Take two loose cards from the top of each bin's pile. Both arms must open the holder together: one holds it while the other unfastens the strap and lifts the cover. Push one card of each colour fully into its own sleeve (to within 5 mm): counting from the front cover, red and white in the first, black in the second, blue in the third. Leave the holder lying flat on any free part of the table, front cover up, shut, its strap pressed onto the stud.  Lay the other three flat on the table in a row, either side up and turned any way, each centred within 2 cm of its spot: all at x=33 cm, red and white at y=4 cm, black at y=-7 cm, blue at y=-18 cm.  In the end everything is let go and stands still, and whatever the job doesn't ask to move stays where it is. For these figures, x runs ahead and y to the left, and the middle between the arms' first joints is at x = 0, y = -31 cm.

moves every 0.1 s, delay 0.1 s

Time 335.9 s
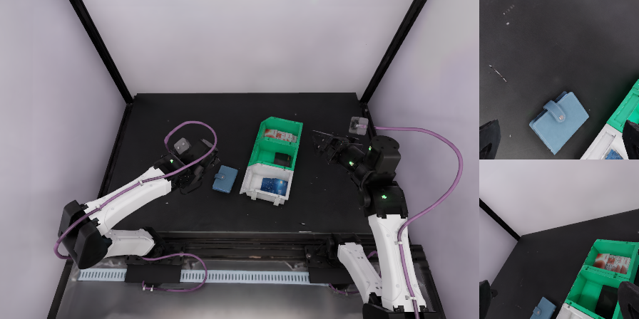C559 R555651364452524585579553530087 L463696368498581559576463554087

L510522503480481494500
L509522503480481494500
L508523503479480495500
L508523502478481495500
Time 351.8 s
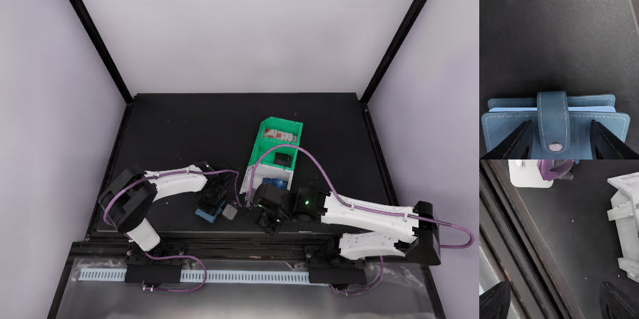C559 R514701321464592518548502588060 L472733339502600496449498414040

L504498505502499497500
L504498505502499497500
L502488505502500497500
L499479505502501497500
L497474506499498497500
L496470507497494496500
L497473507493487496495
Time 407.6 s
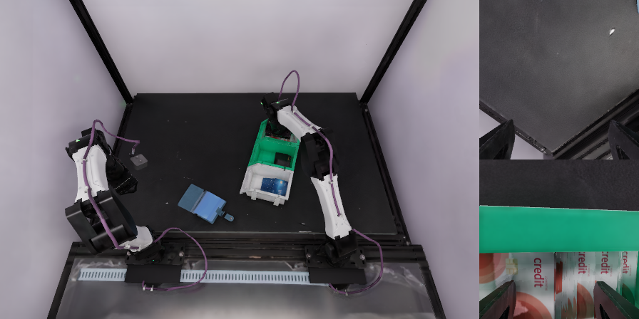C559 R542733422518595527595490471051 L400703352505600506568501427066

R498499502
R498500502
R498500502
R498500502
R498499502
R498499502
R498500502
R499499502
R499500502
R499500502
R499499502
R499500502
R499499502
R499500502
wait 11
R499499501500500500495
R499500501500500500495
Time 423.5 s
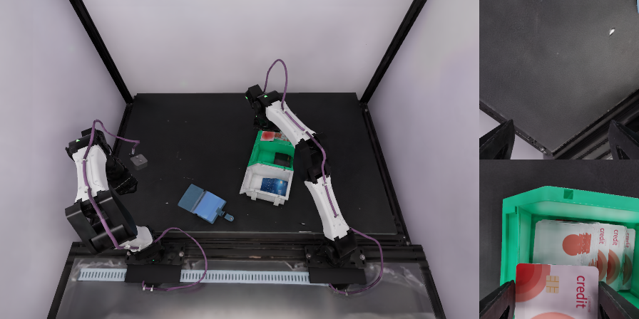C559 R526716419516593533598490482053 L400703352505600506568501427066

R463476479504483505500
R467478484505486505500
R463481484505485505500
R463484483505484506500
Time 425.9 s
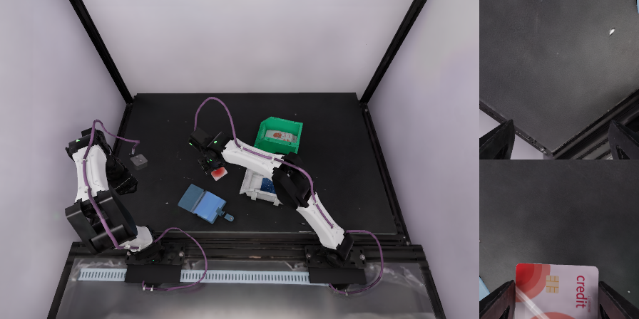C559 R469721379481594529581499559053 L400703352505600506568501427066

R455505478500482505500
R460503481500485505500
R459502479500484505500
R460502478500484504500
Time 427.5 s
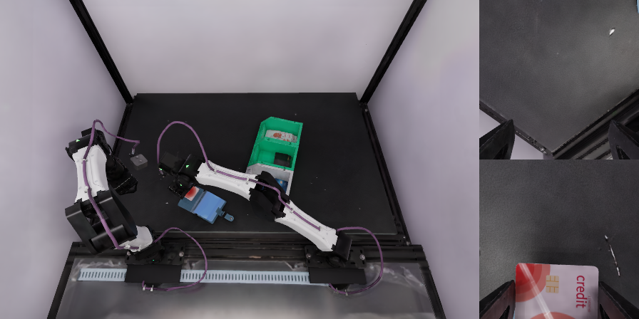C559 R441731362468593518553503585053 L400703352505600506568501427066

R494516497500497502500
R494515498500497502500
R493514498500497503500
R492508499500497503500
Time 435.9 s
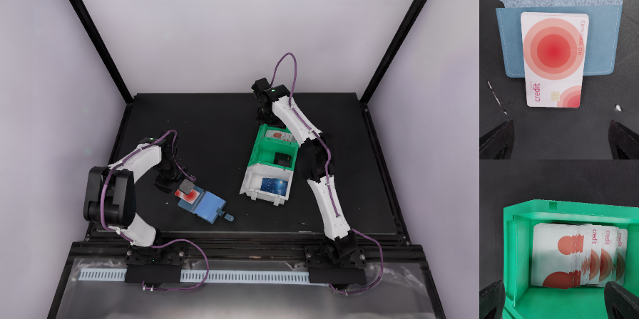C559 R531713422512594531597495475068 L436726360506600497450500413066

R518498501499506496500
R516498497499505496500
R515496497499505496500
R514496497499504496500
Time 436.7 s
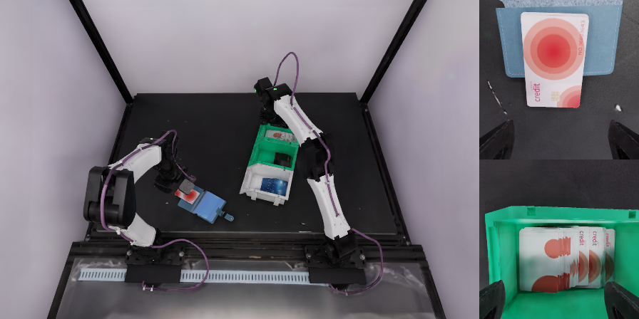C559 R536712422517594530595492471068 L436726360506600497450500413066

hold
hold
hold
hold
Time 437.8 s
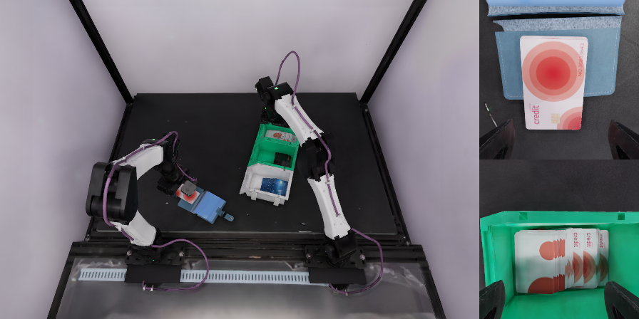C559 R536712422518594530595491470068 L440730358515598491449500414066

L512503497498501490495
L511503497498501490495
L511504496498501490500
L511505496497501490500
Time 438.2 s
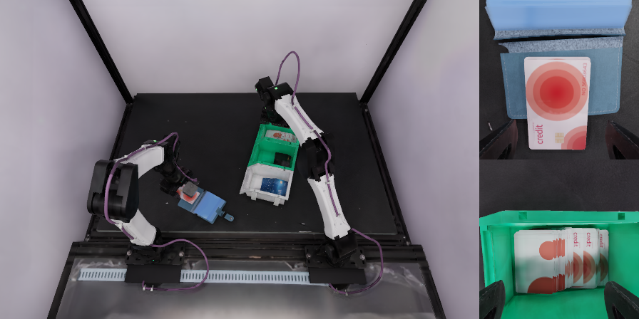C559 R536712422518594529595491470068 L443731357522597489448502415062

L511505496497501490500
L509503497498501491500
L507501498498500493500
L505499499499500494500
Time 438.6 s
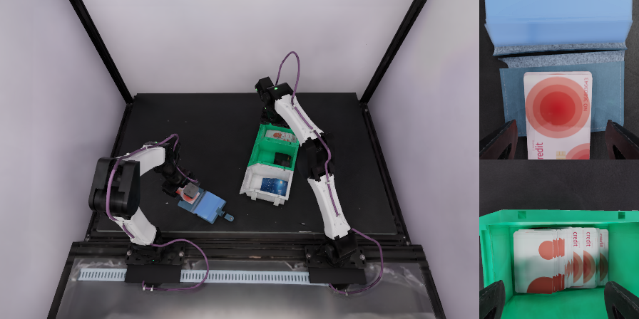C559 R536712422518594529595491470068 L445733356526595486447502415062

L504498499499500495500
L503498500500500496500
L502498500500500496500
L502499500
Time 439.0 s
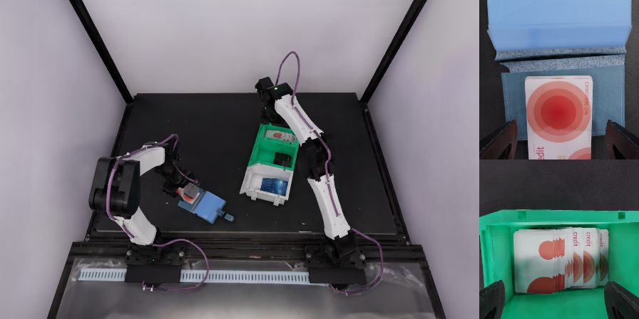C559 R536712422518594529595491470068 L446732356529595486447503415062

hold
hold
hold
hold
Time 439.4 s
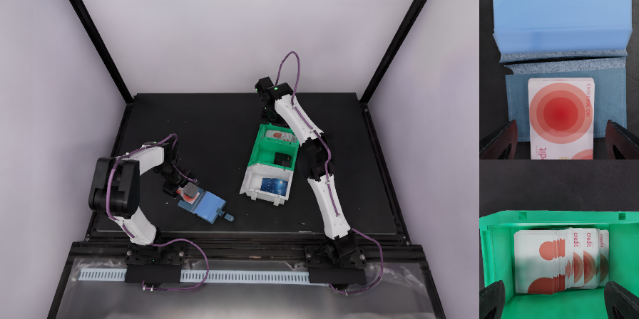C559 R536712422518594529595491470068 L446732356531594486447505415062

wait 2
L499504499499499501500
L500507499
L500509499
L500510500499499502500
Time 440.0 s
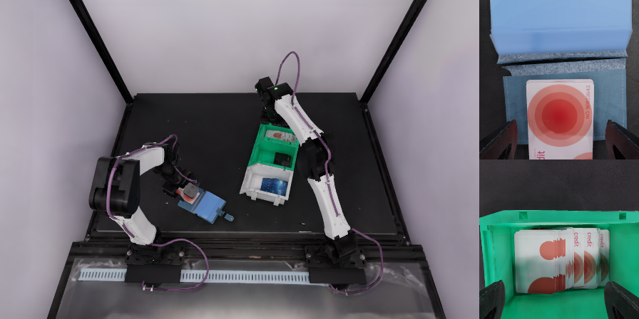C559 R536712422518594529595492470068 L446734356531594485447504415062

L500509501
L500507502
L500506501
L500506501
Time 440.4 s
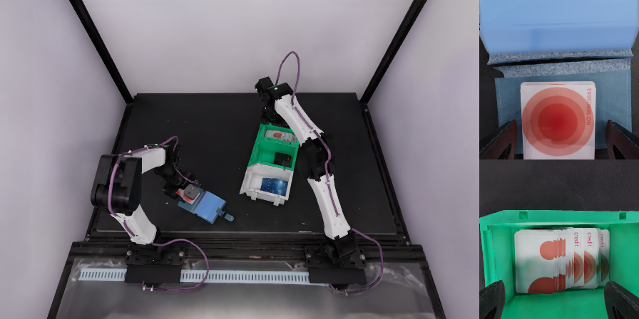C559 R536712422518594529595492470068 L446736356531594485447504415062

L500504500
L500503500
hold
hold
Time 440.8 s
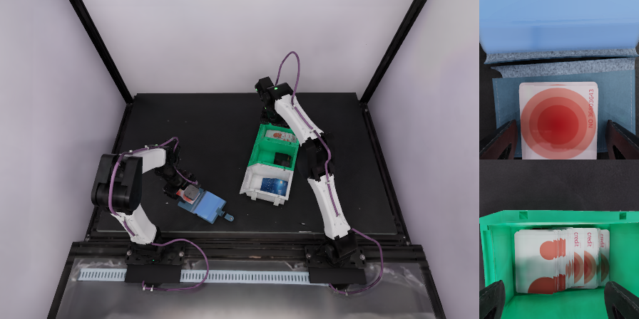C559 R536712422518594529595492470068 L446737356531594485447504415062

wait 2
L499502500
L499502500
L499502500
hold
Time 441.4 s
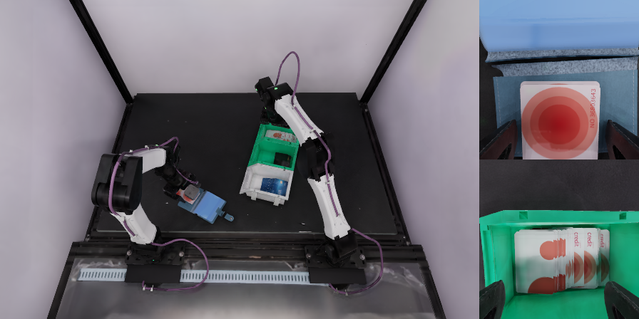C559 R536712422518594529595492470068 L446737356531594485448503415062

hold
hold
hold
hold
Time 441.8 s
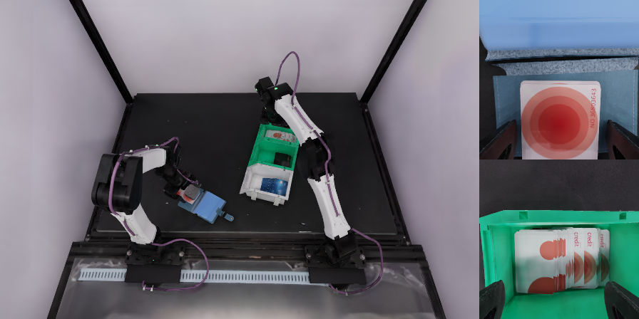C559 R536712422518594529595492470068 L446737356530594485448503415062

hold
L499501500499501500486
L499501500499501500486
L500500501500501500491
L501500502501501499495
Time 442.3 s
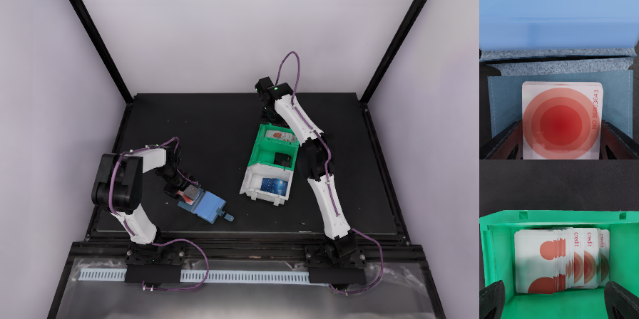C559 R536712422518594529595492470068 L446737355529594484448501415053

L501500502501501499495
L501500502501501499495
L500500502501501499505
L500500502
L501500502
L501500502
L501500502
L500500502
L500500502
L501500502
L501500502
L501500502
L501500502
L501500502
L501496502
L500492502
L500487505
L500481508
L499474514
L498470517
L497476510
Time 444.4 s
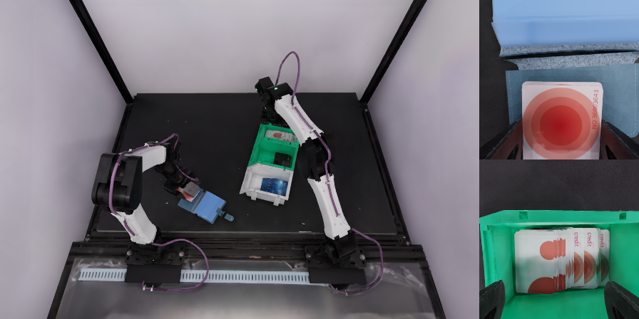C559 R536712422518594529595492470068 L446733360529595486447504415053

L497484502
L496491494496499500500
L496493494496499500500
L497492497
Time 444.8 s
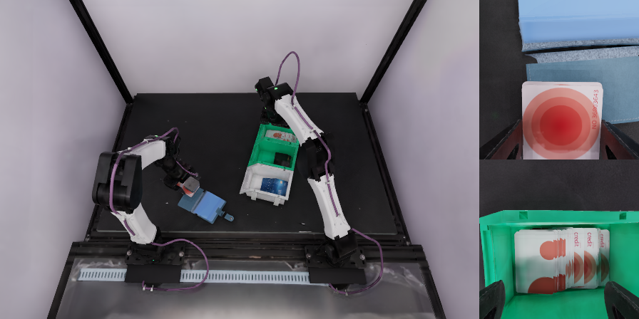C559 R536712422518594529595492470068 L446731361529595485446503416053

L497492499
L497493500
L498494500
L500497499
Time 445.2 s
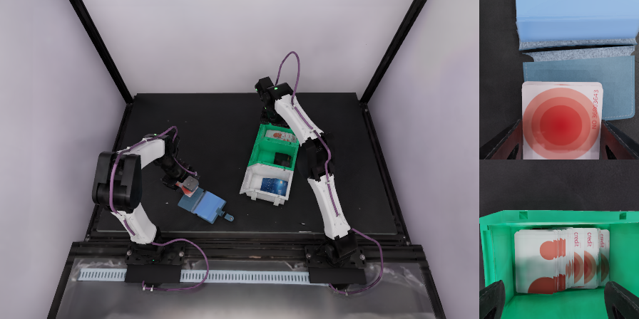C559 R536712422518594529595492470068 L445729360529594483447501415053

L501497500
L501497502
L501498502
L501498502
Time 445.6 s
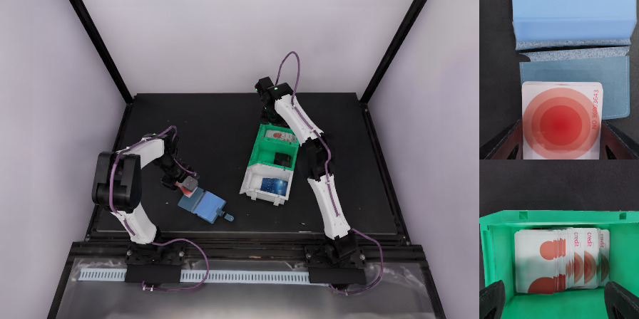C559 R536712422518594529595492470068 L445729360529594483447501415053

L501499501
L501499501
L501499501
L501499501
L501499501
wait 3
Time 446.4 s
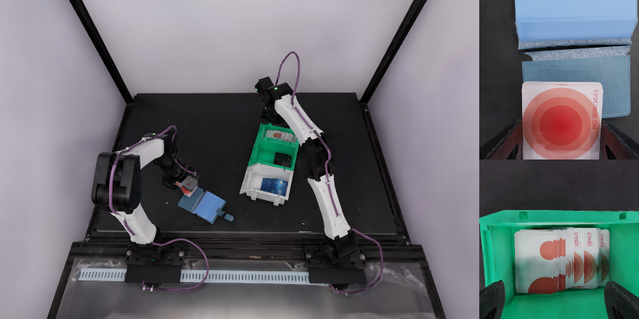C559 R536712422518594529595492470068 L445729360529594483447501415053

hold
L489501510501493500500
L478501519501487500500
L477501519500487500500
L473502525500484500500
L473505525498483500500
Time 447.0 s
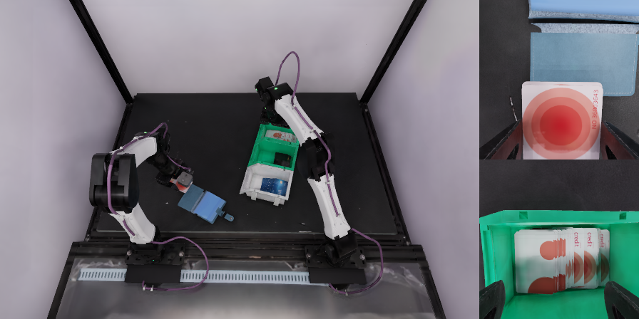C559 R536712422518594529595492470068 L439727366531595490456505410053

L477508519497485500500
L474508521496483500500
L473507523497482500500
L477506520497484499500
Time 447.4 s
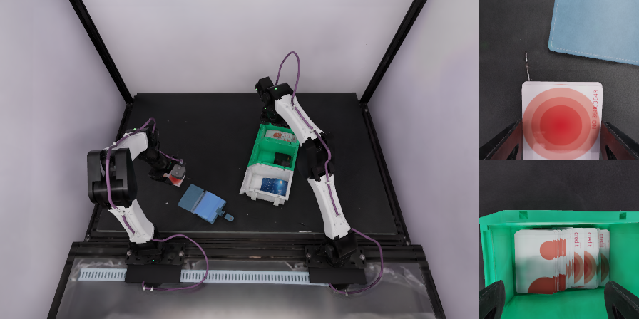C559 R536712422518594529595492470068 L430728373532595495470505405053

L476507519496483499500
L479508517496484499500
L479507519496484499500
L484508513496487499500
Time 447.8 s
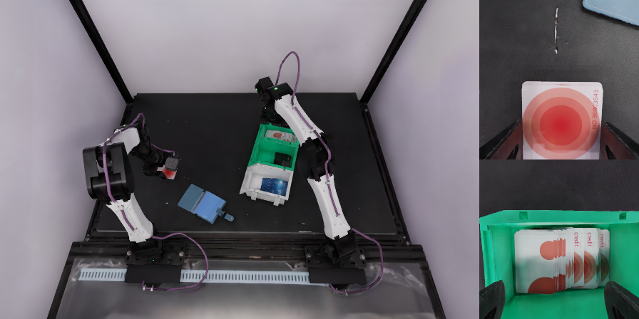C559 R536712422518594529595492470068 L423728379532595500484505401053

L488511509496489499500
L491513507496491499500
L491515508496491499500
L492513508497492499500
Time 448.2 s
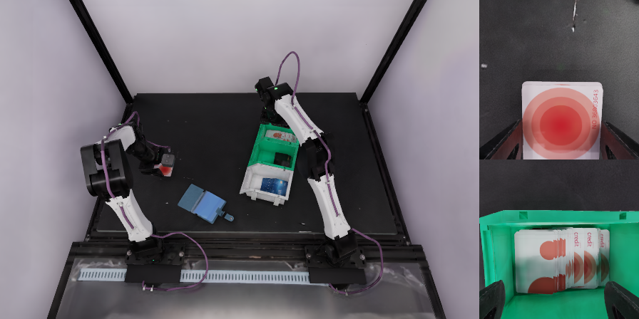C559 R536712422518594529595492470068 L419730381533595500491503400053

L495513507498494499500
L498514505498496499500
L499516504498496499500
L499518502498497499500
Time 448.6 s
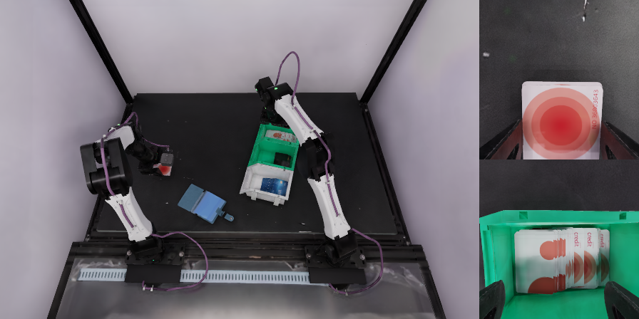C559 R536712422518594529595492470068 L418731382533595501494504400053

L500519501498497499500
L500517499497497499500
L501516497496497499500
L501515495495497498500
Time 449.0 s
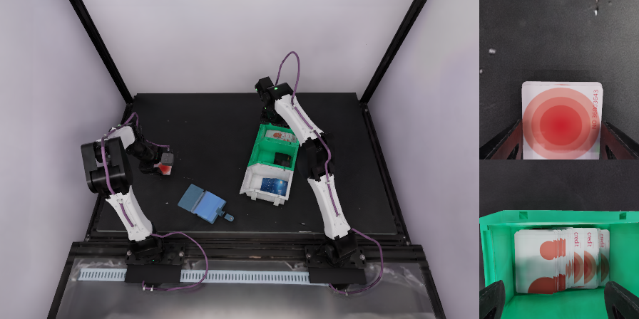C559 R536712422518594529595492470068 L418733384532595503494506400053

L501514494495497498500
L501513494495497498500
L501513494495497498500
L501511494496497499500
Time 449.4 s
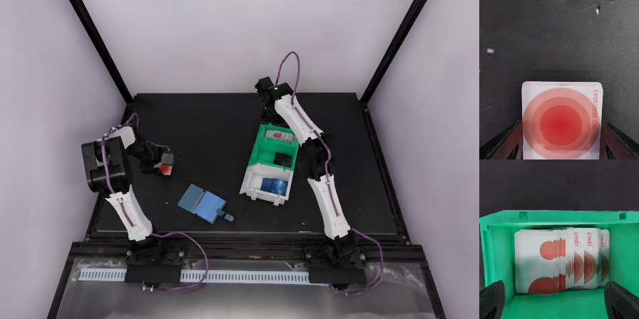C559 R536712422518594529595492470068 L418734384533594502495504400053

L501507495497498499500
L500502498
hold
hold
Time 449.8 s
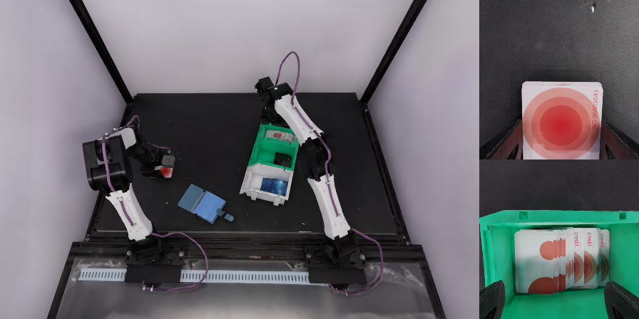C559 R536712422518594529595492470068 L418736382534594500497501400053

hold
L500502502
L500505502
L500505502
L500503502
hold
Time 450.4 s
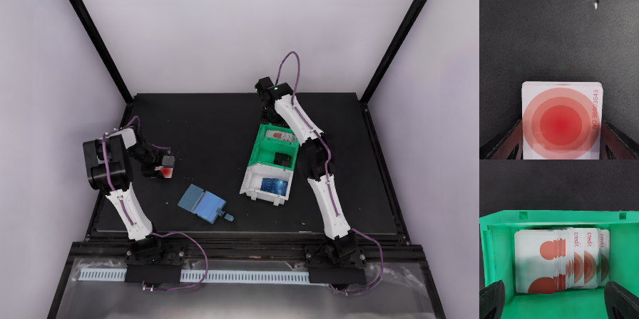C559 R536712422518594529595492470068 L418737383534594500497501400053

hold
hold
hold
L501501500
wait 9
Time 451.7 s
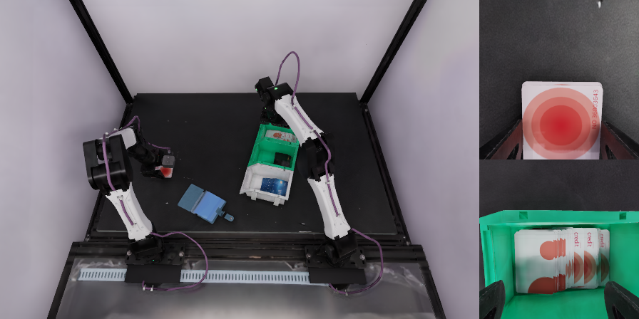C559 R536712422518594529595492470068 L418737383534594501497502400053

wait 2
L500501499500500500514
L500501499500500500506
hold
L499501498
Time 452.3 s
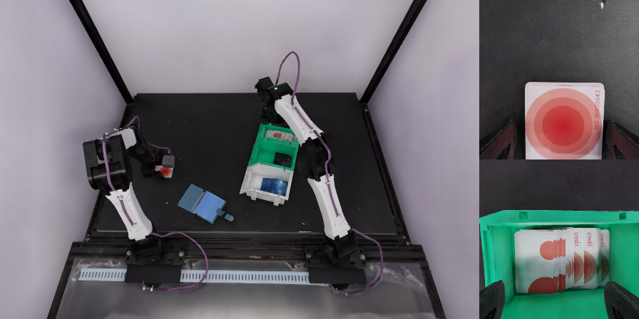C559 R536712422518594529595492470068 L418737383534594501497502400060

hold
hold
hold
L499500499501500501500
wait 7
L499499499502500501500
L500498499
L500498499
L500498499
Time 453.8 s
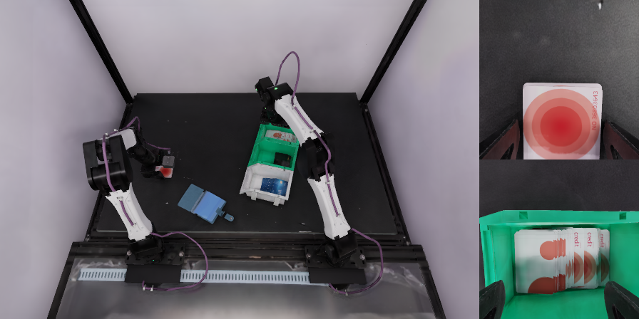C559 R536712422518594529595492470068 L418737383534594502497503400059

L499498499
L499498499
L499498499
L499498499
L499498499
L500498499
L500498499
L500497499
L499497499
L499497499
L499497499
L499497499
L500497499
L500497499
L499497499
L499497499
L499496499
L499496499
L499496499
L500496499
L500496499
L499496499
L499496499
L499496499
L499496499
L499496499
L499495499
L500495499
L499495499
L499495499
L499495500
L499495501
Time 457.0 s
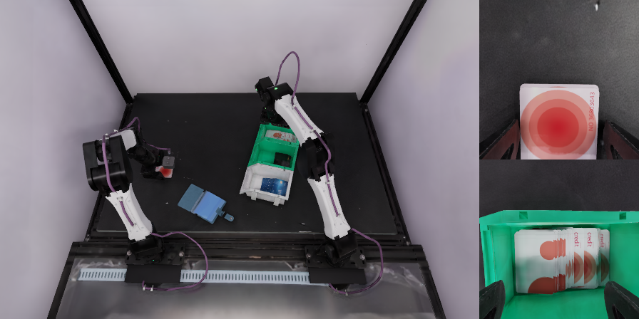C559 R536712422518594529595492470068 L418737382534594502497503400059

L499495502
L499495502
L499496502
L499497501
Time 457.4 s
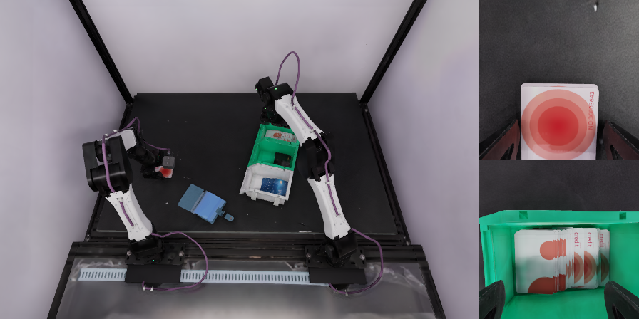C559 R536712422518594529595492470068 L418737382534594502497504400059

L499498501
L499499501
L499499502
L499499502
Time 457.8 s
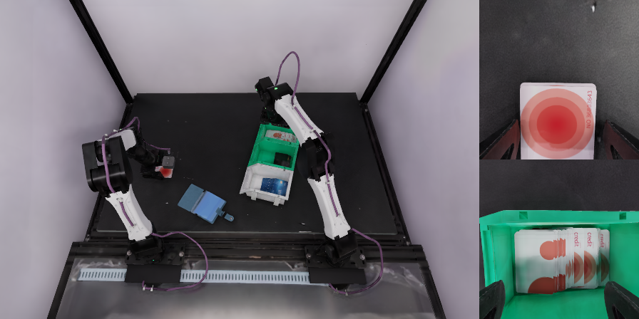C559 R536712422518594529595492470068 L418736382533594502497504400059

L499499502
L499499503
L499499502
L499499502
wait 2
L500501502
L500502502
L500503502
L500504502
L500505501
L500505501
L500505501
L500505501
L500505501
L500505501
L500504501
L501504500
L501504500
L501504499
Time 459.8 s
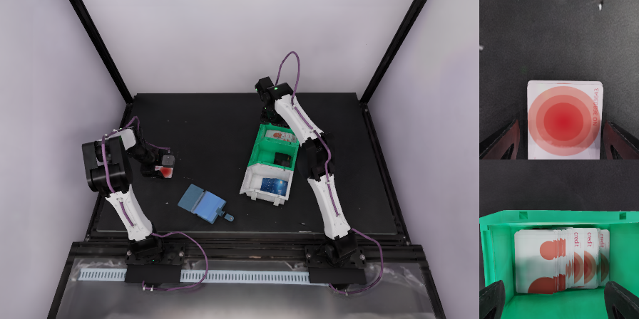C559 R536712422518594529595492470068 L418736383533594504497505400059

L501504498
L501503498
hold
hold
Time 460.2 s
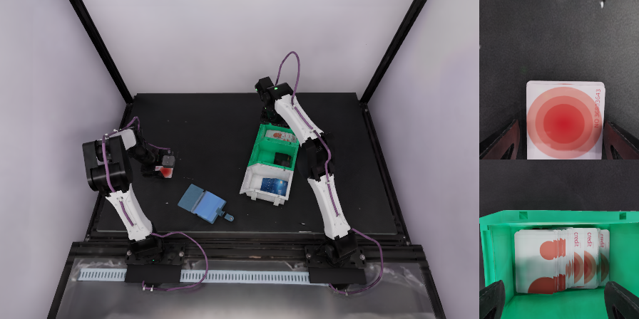C559 R536712422518594529595492470068 L418737383533594503497504400059

hold
hold
L501502499498500500500
L501502499
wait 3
L499500499499500500489
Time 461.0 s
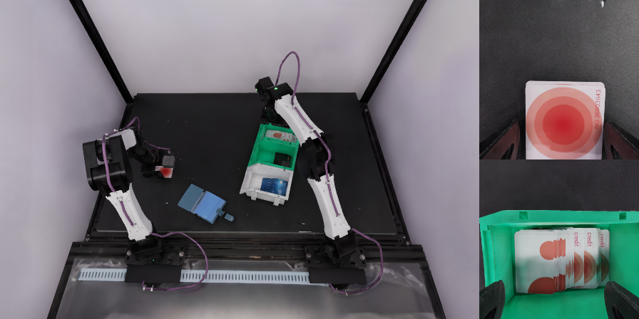C559 R536712422518594529595492470068 L418737383533594503497504400059

L500500499499500500489
L500500500500500500493
L500500501500500500495
L499500501500500500495
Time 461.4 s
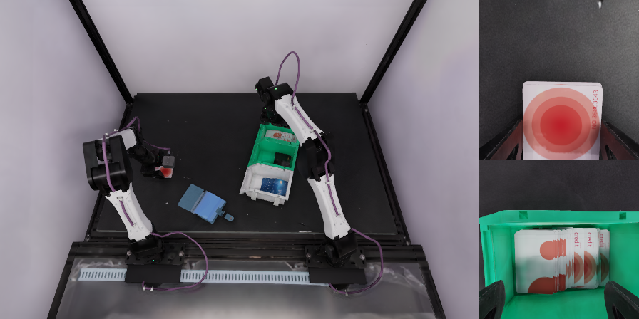C559 R536712422518594529595492470068 L418737383533594502498502400053

L499500501500500500495
L500500501500500500505
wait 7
L500494500
L500489500
L500483500
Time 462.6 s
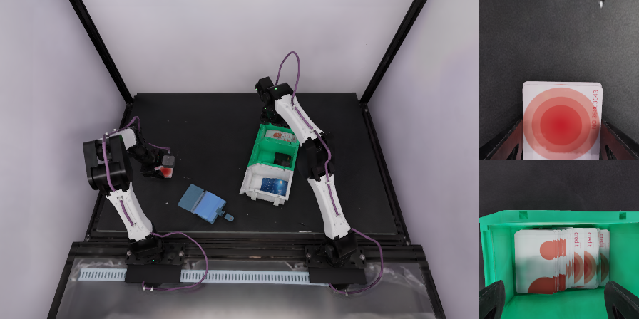C559 R536712422518594529595492470068 L418737383533594502498502400053

L500479499
L501481498
L501484497
L501486497
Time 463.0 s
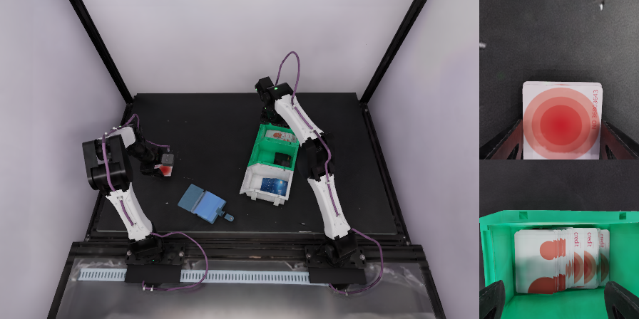C559 R536712422518594529595492470068 L417735383533594500497501400053

L501487499
L501487500
L501487500
L500487501
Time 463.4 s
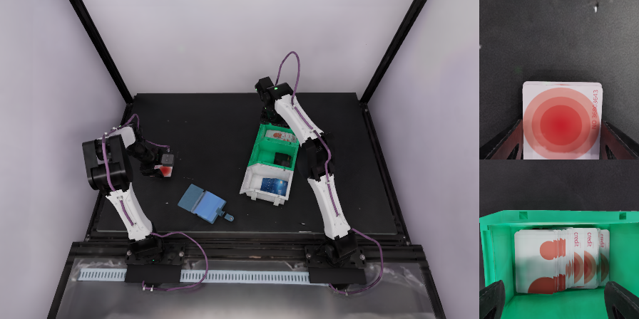C559 R536712422518594529595492470068 L418735383534594499497500400053

L500488502
L500493502
hold
L501502499
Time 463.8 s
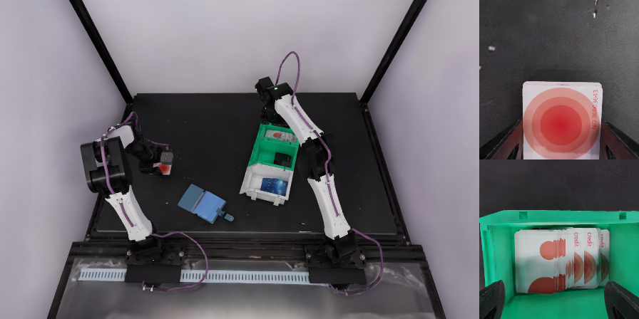C559 R536712422518594529595492470068 L417731383533594502497503400053

L501502499
L501502499
L501502499
L501502499
L501502499
L501502499
L501502499
L501502499
L501502499
L501502499
L501502499
L501502499
L501502499
L501502499
L501506499
L501509499501500499500
L500511500
L500512502
L500512504503500500500
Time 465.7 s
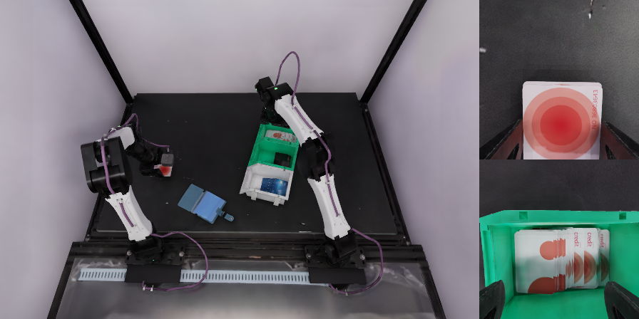C559 R536712422518594529595492470068 L418733382533594502498503400053

L499513503
L500512502
L499508503
L499506504
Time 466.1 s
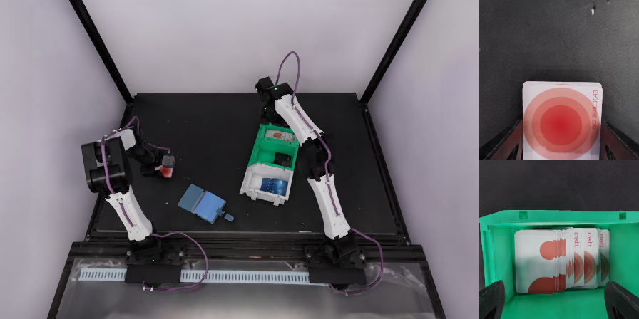C559 R536712422518594529595492470068 L418736382533594503498504400053

L499505503
L500505501
L500505501
L500504501
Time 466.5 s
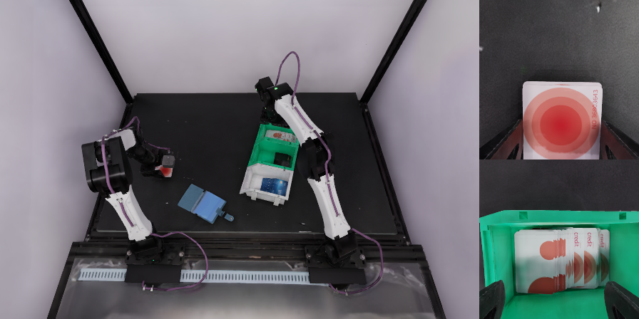C559 R536712422518594529595492470068 L418736383533594504498505400053

L500503501
L499501500
hold
hold
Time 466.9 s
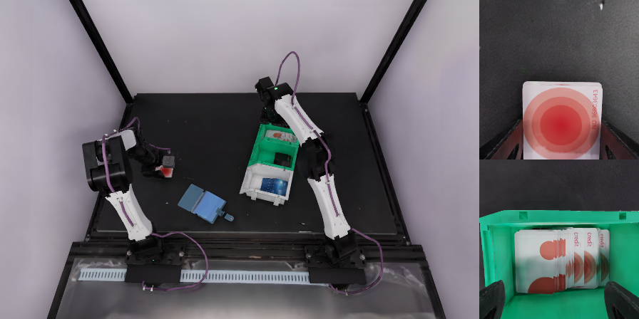C559 R536712422518594529595492470068 L418737383534594504498505400053

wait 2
L500500500500501500514
L500500500500501500506
hold
L500500500500501500495
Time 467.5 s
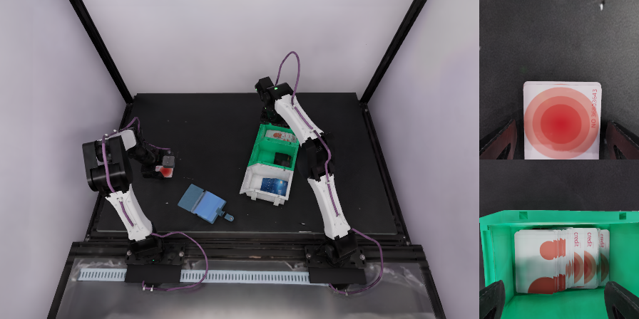C559 R536712422518594529595492470068 L418737383534594504498505400059

hold
hold
hold
hold
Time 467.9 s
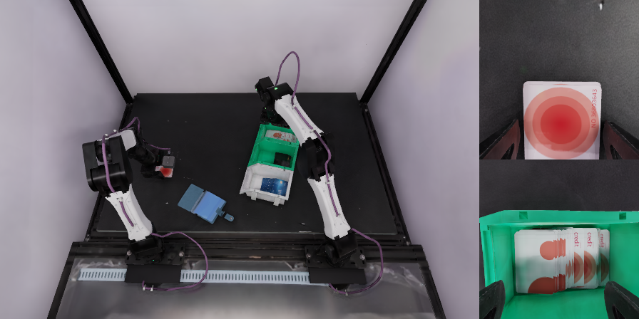C559 R536712422518594529595492470068 L418737383534594504497505400059

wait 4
L499500500
hold
L499500500500499500489
L500500500500499500489
L500500500500499500493
